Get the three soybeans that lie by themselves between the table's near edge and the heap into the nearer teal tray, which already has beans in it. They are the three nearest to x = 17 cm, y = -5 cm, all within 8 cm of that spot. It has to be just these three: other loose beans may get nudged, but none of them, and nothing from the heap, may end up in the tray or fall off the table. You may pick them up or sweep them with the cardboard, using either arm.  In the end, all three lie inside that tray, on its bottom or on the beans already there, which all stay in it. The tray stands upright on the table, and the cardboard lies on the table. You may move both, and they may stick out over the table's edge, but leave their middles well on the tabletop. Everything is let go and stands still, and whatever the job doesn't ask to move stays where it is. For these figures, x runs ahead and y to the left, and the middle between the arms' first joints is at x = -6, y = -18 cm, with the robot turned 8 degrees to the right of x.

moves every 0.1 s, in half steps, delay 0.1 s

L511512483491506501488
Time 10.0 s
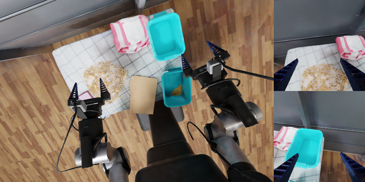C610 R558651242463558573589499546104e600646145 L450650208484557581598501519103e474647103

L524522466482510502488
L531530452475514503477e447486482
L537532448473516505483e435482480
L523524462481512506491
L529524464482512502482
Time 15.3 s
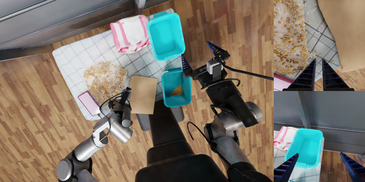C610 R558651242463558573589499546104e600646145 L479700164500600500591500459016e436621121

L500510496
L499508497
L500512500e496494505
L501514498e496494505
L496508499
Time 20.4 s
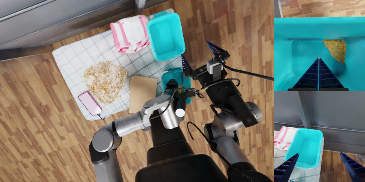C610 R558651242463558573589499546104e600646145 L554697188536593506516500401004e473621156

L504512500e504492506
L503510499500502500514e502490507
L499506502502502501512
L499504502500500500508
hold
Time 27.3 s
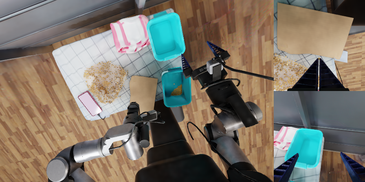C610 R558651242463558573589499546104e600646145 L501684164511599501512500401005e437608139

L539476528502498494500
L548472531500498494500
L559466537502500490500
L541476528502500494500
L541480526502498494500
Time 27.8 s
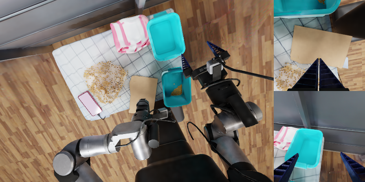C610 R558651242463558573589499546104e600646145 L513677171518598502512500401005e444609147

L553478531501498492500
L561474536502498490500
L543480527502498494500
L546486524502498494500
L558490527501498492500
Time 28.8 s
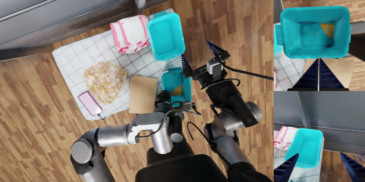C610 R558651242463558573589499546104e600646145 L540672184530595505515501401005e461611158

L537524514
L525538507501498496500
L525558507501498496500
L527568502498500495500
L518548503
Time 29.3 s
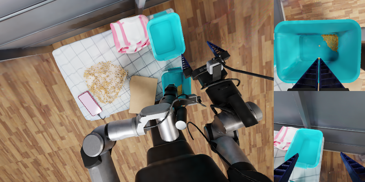C610 R558651242463558573589499546104e600646145 L550682187536593506515500401005e468617157

L512544502
L514542503
L509540499
L506532500
L506526500
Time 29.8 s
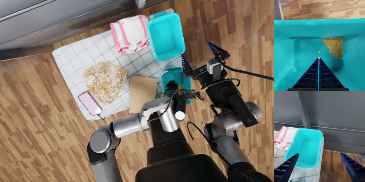C610 R558651242463558573589499546104e600646145 L553693188537593505516500401005e472621155

L506520500
L504516500
L504514501
L502514501e502494505
L503512499e502492507
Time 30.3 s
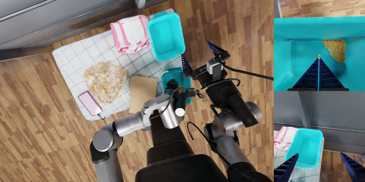C610 R558651242463558573589499546104e600646145 L555698188537593505516499401005e474622155

L499506502
L499506502500500500514
L502506501500500500511
L503506499500500500507
hold
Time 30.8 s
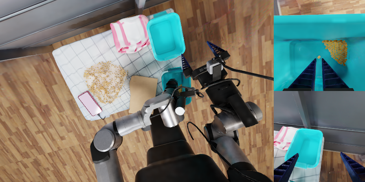C610 R558651242463558573589499546104e600646145 L555699188537593505516500401015e474622155

hold
hold
hold
L492470499
L484440498
L477410500
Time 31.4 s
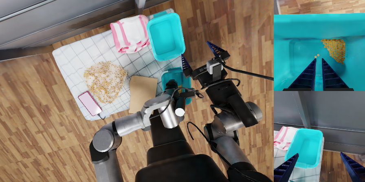C610 R558651242463558573589499546104e600646145 L554696187536593505516499401015e473620156

L471398498
L457398494502508505500
L446404490502514511500
L438436489504512512500
L433468490503510510500
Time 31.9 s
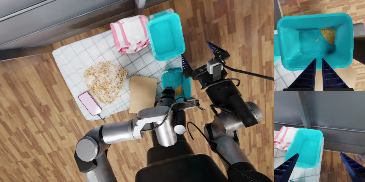C610 R558651242463558573589499546104e600646145 L542674185532595503511500401015e463610159

L432484483501510509500
L433494485502510507500e457498477
L432504481501510509500e458504471
L431512480501510509500
L434516481501510509500
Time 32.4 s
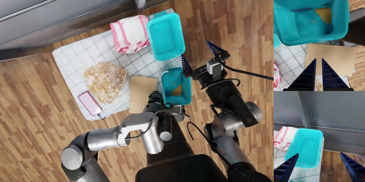C610 R558651242463558573589499546104e600646145 L525672181524597502502502400015e452607154

L432520481499508508500
L433522479499510508500
L462514488500506506500
L464516486500506506500
L449522483502508507500
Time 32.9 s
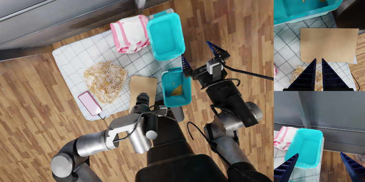C610 R558651242463558573589499546104e600646145 L510676178517599501494502400015e443606148

L433530479501508509500
L463518486500506504500
L463518486500506506500
L448526485500508506500
L436534478499508508500e474506460
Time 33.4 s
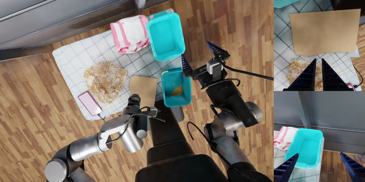C610 R558651242463558573589499546104e600646145 L498682174511599501487502401015e437605142

L463518486500506506500e487508473
L467520485500506506500
L453528489502508507500
L444534479499508508500
L463522486498504506500
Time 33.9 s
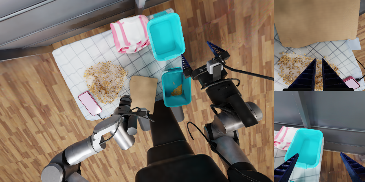C610 R558651242463558573589499546104e600646145 L485689170505600501481501402015e432605134

L478524491499502504500
L484530496501504503500
L483530494
L487522495499502504500
L489518496
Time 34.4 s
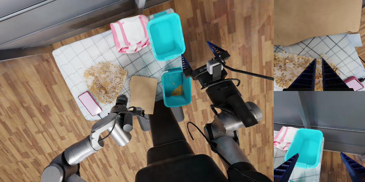C610 R558651242463558573589499546104e600646145 L480696169502600500478501403015e431606131

L493514495
L493512497
L492512499499502502500
L492512499
L494512498
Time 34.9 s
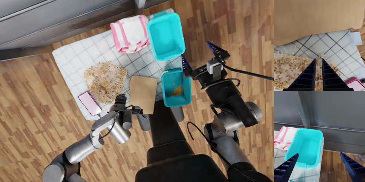C610 R558651242463558573589499546104e600646145 L478699168500600500477500403015e431608131

L496508499502502501500
L499504497
hold
hold
hold
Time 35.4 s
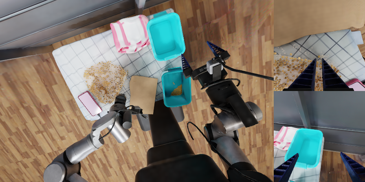C610 R558651242463558573589499546104e600646145 L478701168500600500475500403015e431608130

hold
L498504499
L497510501
L497510501
L500510500
L500510500
L500508500497500501494
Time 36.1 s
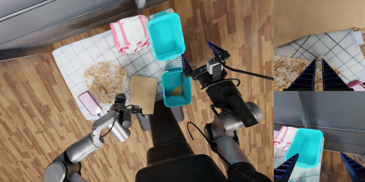C610 R558651242463558573589499546104e600646145 L477703168500600501476501403015e432609130

L500504500499500502494
L500502500500500500492
L499500502500500500494
L500500500500500500495
hold
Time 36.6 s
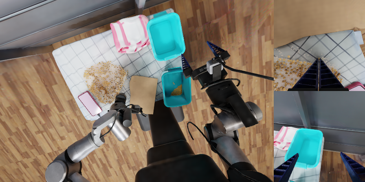C610 R558651242463558573589499546104e600646145 L477704168499600500476500403004e432609130

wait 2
L504468501499498497504
L507438503500496496500
L540422519504492491500
L570424524501488487500
L577440527501490487500
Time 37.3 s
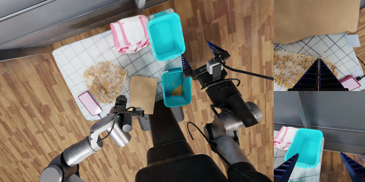C610 R558651242463558573589499546104e600646145 L482692169504600499481500402004e431606132

L567456526502492490500
L563462520502492490500
L540476513502494494500
L540478513500496494500
L554472516500492494500
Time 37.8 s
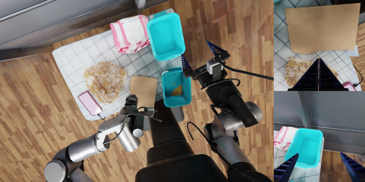C610 R558651242463558573589499546104e600646145 L497683173512599500488501401004e436606140

L564466522501490492500e535516532
L540480513500496494500e521512517
L539482515500494494500
L554478516499492491500
L569472522502492490500
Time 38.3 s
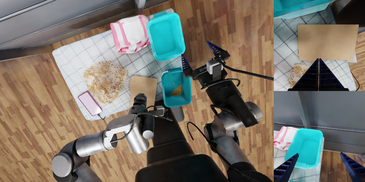C610 R558651242463558573589499546104e600646145 L510677177518598500495501400004e443609146

L539484515501494496500
L542486514500494496500
L556484517498492493500
L569478520500492489500
L540486513500494494500
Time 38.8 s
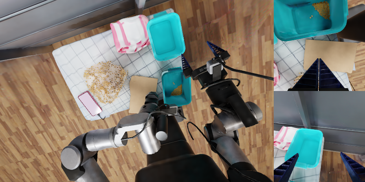C610 R558651242463558573589499546104e600646145 L524672181524597501501501400004e452610153

L544494513502494494500
L560498516500492494500
L573498517499492491500
L540500513500494496500
L537518510500494494500
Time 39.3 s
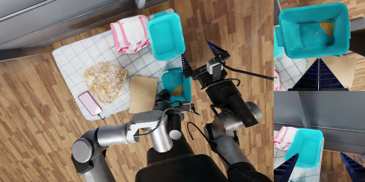C610 R558651242463558573589499546104e600646145 L538671184530595503507501400004e461612157

L546536513501492492500
L557544509499490491500
L542554507498492495500
L531564503498494495500
L522568504499494497500
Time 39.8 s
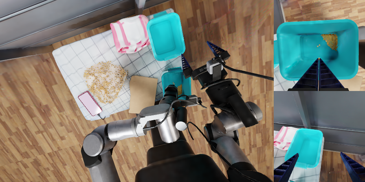C610 R558651242463558573589499546104e600646145 L549681187535593506514501401004e468618156

L515544499
L511536500
L512536502
L511538500
L508530501e507500503
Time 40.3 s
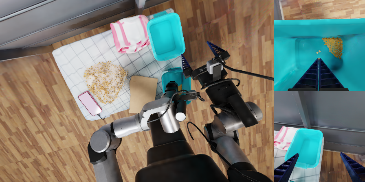C610 R558651242463558573589499546104e600646145 L553692188536593506516500401004e472622154

L506524500e503496503
L504518501
L504514501
L504512501
L504514500
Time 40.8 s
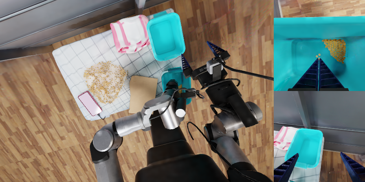C610 R558651242463558573589499546104e600646145 L554697188536593506516500401004e474622155

L504512500
L502510501501500498514e500492506
L502508501501500498512e499490508
L497506501499500502508
hold
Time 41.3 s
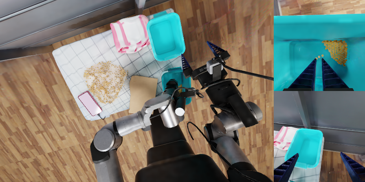C610 R558651242463558573589499546104e600646145 L555700188536593506516500401015e474622155

hold
hold
hold
L492466499
L482432497
L472400500503502499500
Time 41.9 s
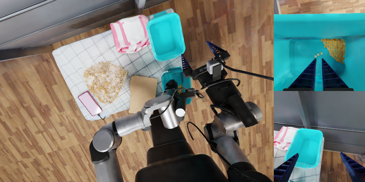C610 R558651242463558573589499546104e600646145 L553696187535593505516499401015e473620156

L467388496502504501500
L463404497503508503500
L462426494503510508500
L475462497502506505500
L496486500
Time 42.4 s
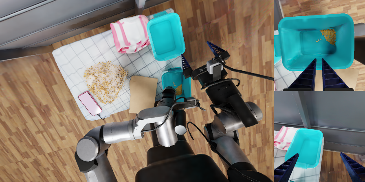C610 R558651242463558573589499546104e600646145 L544674186532595504512501401015e464610159

hold
hold
hold
hold
hold
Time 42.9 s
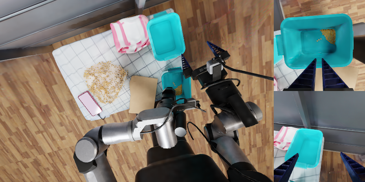C610 R558651242463558573589499546104e600646145 L544673186532595505511501401015e463610160

hold
hold
hold
hold
hold
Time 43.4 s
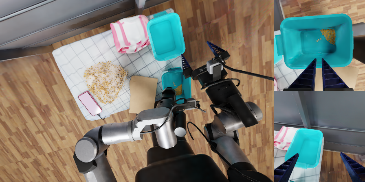C610 R558651242463558573589499546104e600646145 L544673186532595505511501401015e463610160

hold
hold
hold
hold
hold
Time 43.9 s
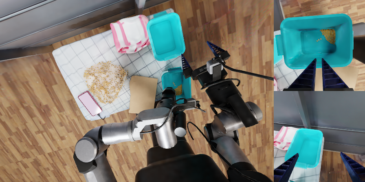C610 R558651242463558573589499546104e600646145 L544673186532595505511501401015e463610160

done
